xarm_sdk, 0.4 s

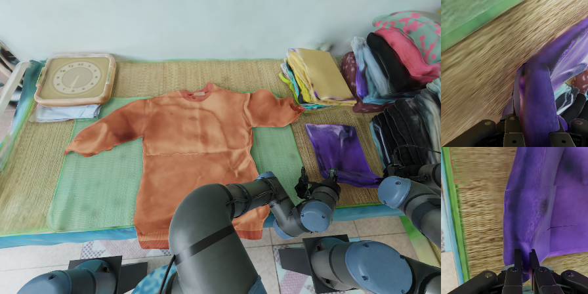R 244 -625 84, 24 -1 -97, 97 -4 25, 9. L 284 -480 45, 53 -66 -54, 71 0 70, 17. Camera 72 12 781, 45 -7 -89, -9 -100 4
right.set_servo_cartesian([244.1, -624.8, 84.5, 165.8, 0.2, 87.5])
right.set_gripper_position(86)
left.set_servo_cartesian([284.3, -480.0, 45.4, 127.5, 28.1, 58.4])
left.set_gripper_position(169)

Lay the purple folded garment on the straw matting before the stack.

right.set_servo_cartesian([244.0, -624.8, 84.3, 165.8, 0.2, 87.5])
right.set_gripper_position(0)
left.set_servo_cartesian([284.3, -480.1, 45.3, 127.5, 28.1, 58.5])
left.set_gripper_position(31)
